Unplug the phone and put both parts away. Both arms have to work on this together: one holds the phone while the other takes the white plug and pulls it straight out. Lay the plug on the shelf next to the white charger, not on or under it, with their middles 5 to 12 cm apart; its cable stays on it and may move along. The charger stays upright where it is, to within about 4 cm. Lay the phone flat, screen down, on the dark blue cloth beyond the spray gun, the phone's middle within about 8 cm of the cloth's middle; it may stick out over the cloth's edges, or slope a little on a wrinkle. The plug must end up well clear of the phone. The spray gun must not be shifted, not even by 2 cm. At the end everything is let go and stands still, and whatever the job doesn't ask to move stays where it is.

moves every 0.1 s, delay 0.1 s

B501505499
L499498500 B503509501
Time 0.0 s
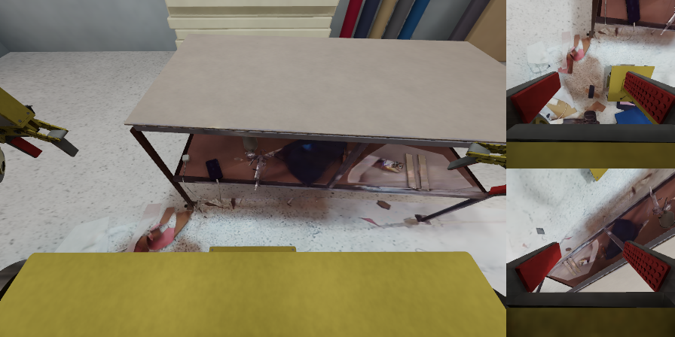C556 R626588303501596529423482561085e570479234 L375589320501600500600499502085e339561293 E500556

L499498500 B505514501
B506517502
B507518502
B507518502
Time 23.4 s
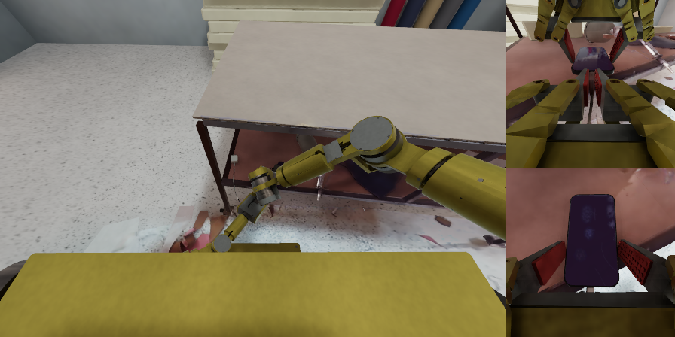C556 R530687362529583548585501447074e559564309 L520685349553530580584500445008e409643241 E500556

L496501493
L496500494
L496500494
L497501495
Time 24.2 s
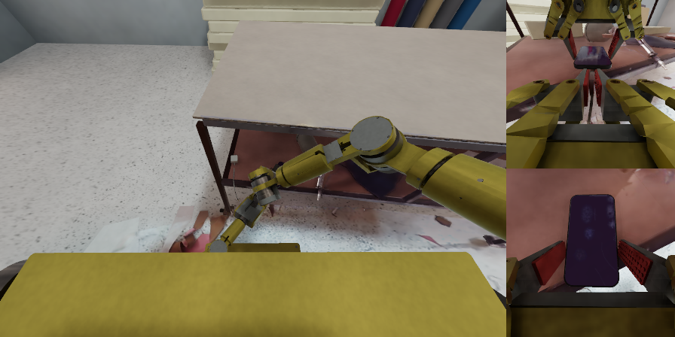C556 R530687362530583548585500447074e559564309 L517685345553530580584499445008e406644237 E500556

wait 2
R503488500501497496490 L499500500
R506475500503495492490 L499500499
R509460500505493488490 L499499499
R510450499507490484490e501488501 L499498499
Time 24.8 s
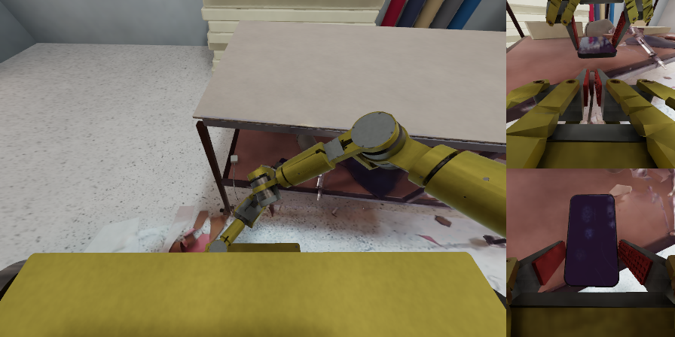C556 R533679363535578552587495451074e558560309 L517685344552529580584499445008e406644237 E500556

R517446501505487480490e506491504 L499497500
R524449499502486477490 L499496502
R529458501498486476490 L498495507500499499493
R532467502495486475490e513494506 L496495512499498499493
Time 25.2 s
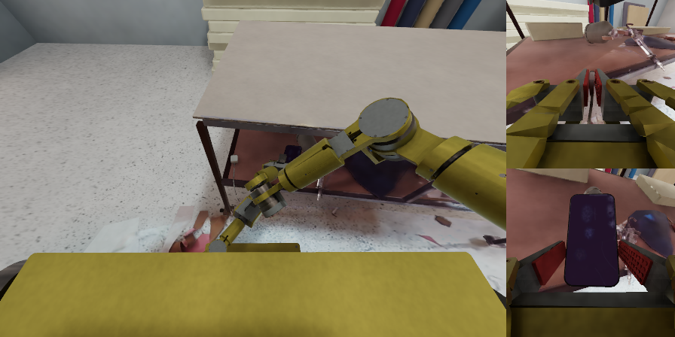C556 R542657363545562564589468468074e559554309 L517683345553529580584499445008e406644236 E500556

R536474503493487475490e519501510 L494496516498497499493e507499500
R537484502490488476490 L493496518498497498493
R538485503490488475490 L492497521498496498493
R539484504491489475490e517501507 L491497523497496498493
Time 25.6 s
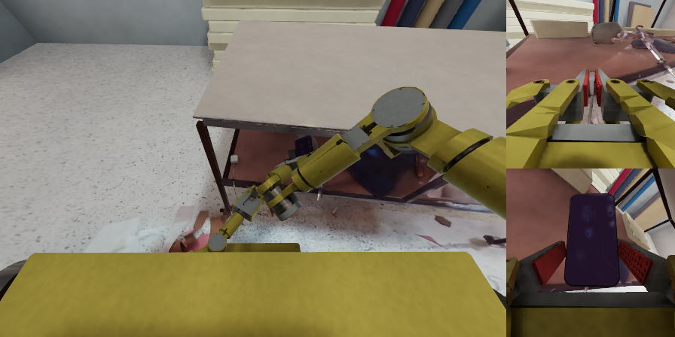C556 R557646364553551568574433492074e564551312 L514682351550531581586496449008e408643237 E500556

R539484504491489475490e522504509 L490498524497496498493
R539486504490489475490 L490498525497495498493e498498522
R541488505489489475490 L490497526497495497493e496498526
R544488506489489475490 L491497526498496498493
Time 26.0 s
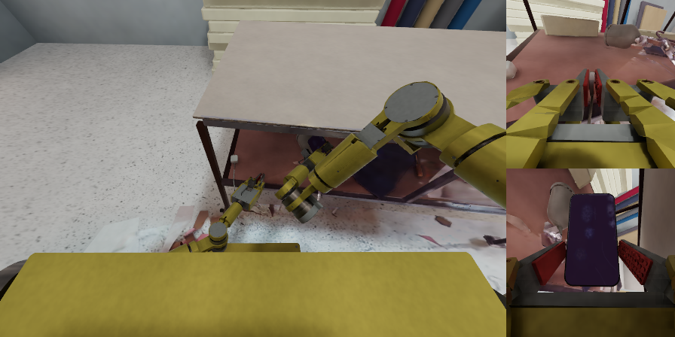C556 R574640366558539572542411515074e571550314 L510681362545533583589490455008e410643243 E500556

R548492507489491476490e525498506 L490497526498495498493
R551494508489491476490e528501507 L489498526497495497493
R557499509487492476490 L489498526497495498493e497495525
R561500511487493474490 L489497527497495498493e496494528
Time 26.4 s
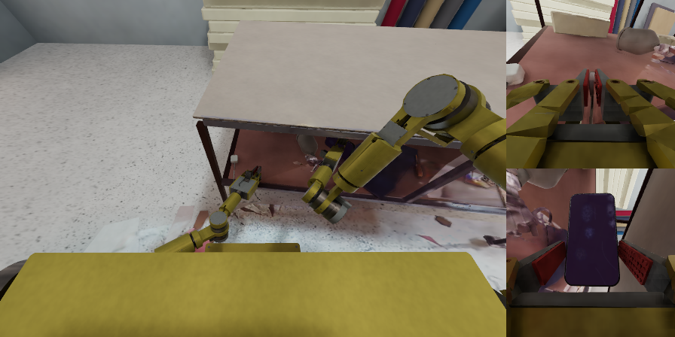C556 R595637370559530575503407536074e581548316 L505681373540535585592485463008e411641250 E500556

R564502512487494475490 L491496527498496498493
R564506512486494476490 L490497526498496498493
R567505513487494476490 L490498526497495498493
R567506513487495476490 L490498525497495498493e499491525
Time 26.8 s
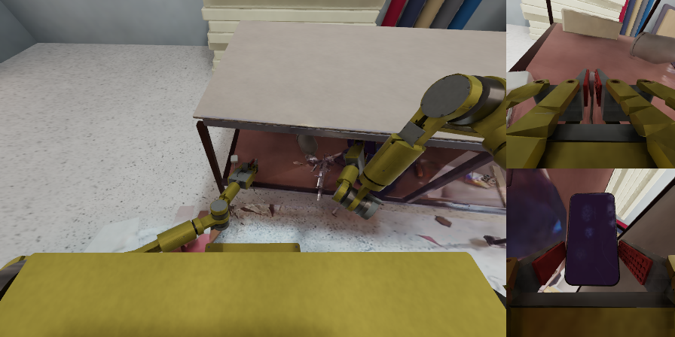C556 R622638375561523576464422552074e589548317 L501680384535538585593481470008e411638260 E500556

R565507513487495476490 L492498522498496498493e495491526
R565508513487495476490 L492499522499497498493
R564512513487496476490 L494501520499497498493
R563516513487496477490 L495503518498497499493
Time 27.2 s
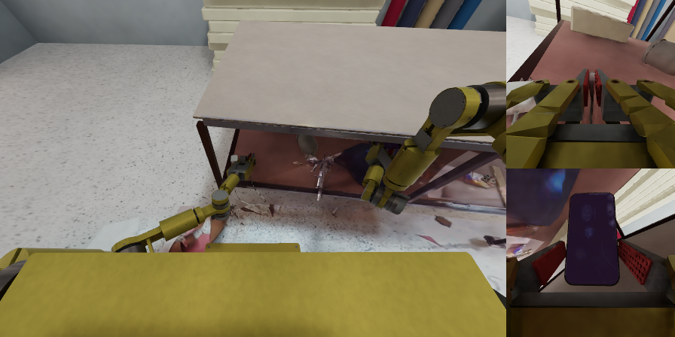C556 R653639384562515577436453560074e601552319 L501678395531540586594477476008e415633270 E500556

R559526515488496478490 L497506515e501490519
R553535515489496480490 L499509512e499490519
R537541513492497485490e503558490 L501510509
R527542510495499489490e498559486 L502510507
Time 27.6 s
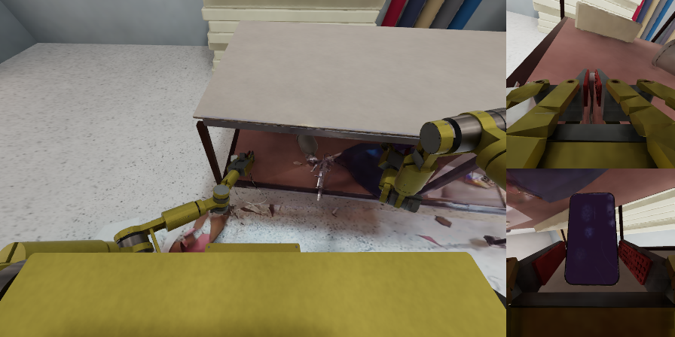C556 R677652391561509579423486562074e607570318 L500682401530541586595476479008e416629276 E500556

R516536509496499492490 L502508506
R512532507497499494490 L501507505
R510522504498499496490 L500505503
R506513504499500497490 L500503502
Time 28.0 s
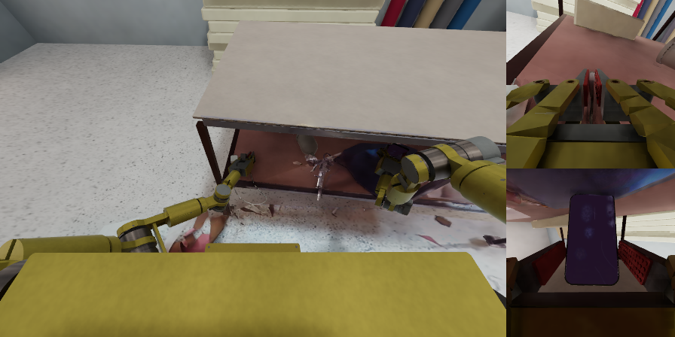C556 R680669393560506580420498560074e605591310 L497688402530541586595477478008e415629278 E500556

R504508500e494514494
R500503500e492506497
hold
hold
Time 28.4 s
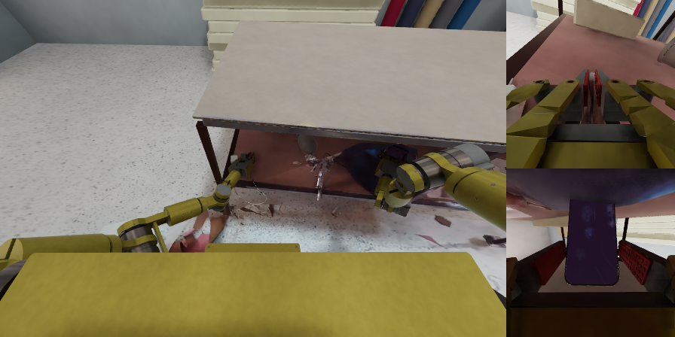C556 R682671393561505579421501561074e605596308 L497688402530541586595477478008e415628279 E500556

hold
R500503500500500500508 L500500500500499500516
R500506500 L500501500500499500516
R499506498 L501500500500500500514
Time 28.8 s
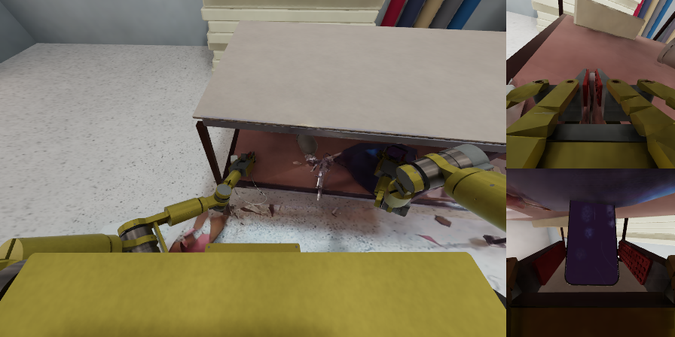C556 R682671394561505579421501561074e604597307 L497688402530541586595477479014e416628279 E500556

R498506496499500501500
R496506494498500502500e486501500
R495506494497500502500e482499501
R492507494495499502508 L499496498
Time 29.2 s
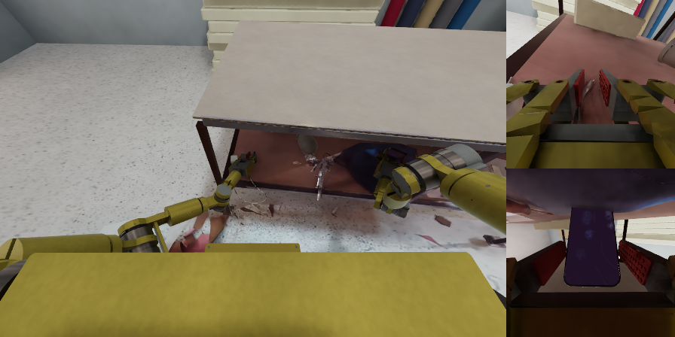C556 R681674391561507579421500561075e602597307 L497688402530541586595477479022e416628279 E500556

R492508492495499504500 L499493496e492503498
R493510492494500505500 L499487494e489506496
R493511491492500506500 L497483491
R492511492492500507500e484483506 L495481484500501501500
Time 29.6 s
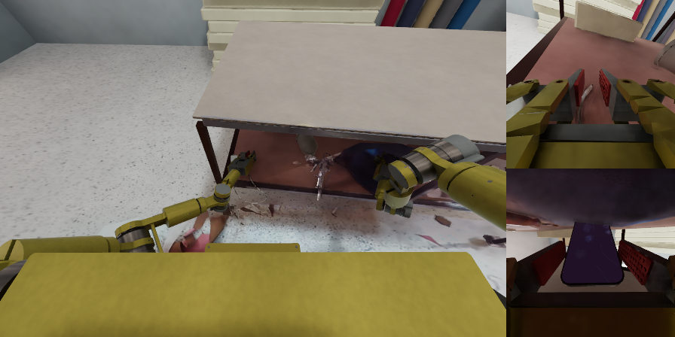C556 R678678388560519578420500561075e598592310 L496683401529541586595477479022e412630277 E500556

R493511493492500506500e484485505 L493481478500502503500
R492512495491499506500 L492486473500503506500
R495512494491500507500 L491488471500503506500
R496511495491500507500 L491490471500504506500
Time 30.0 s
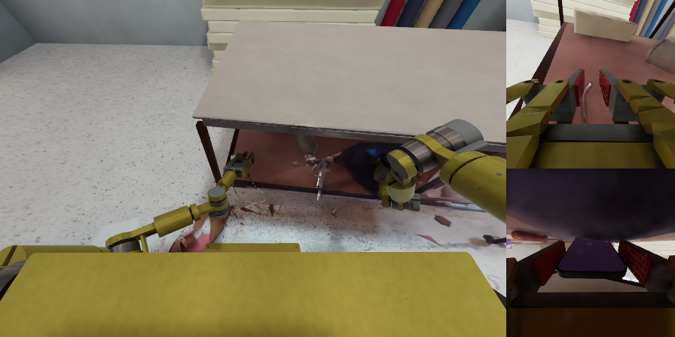C556 R675684384557535575420500560075e594584312 L493676391529542586596484476022e405635270 E500556

R497510496491500507500 L491490471500504507500e491512474
R498509497492500506500 L491493473500503507500e498512470
R498508498493500505500 L493495475499502505500
R499506499495501504500 L495497481500502505500
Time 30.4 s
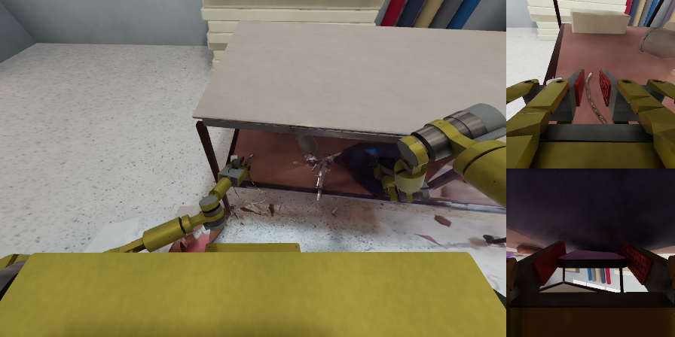C556 R673689382552550569420501560075e596576315 L489672379529546584595494470022e401639261 E500556

R499504500496500503500 L495497485500502504500e501506480
R500503500497500502500 L496497489e506507478
R501502500498500501500 L497499492500500500500
L499500496
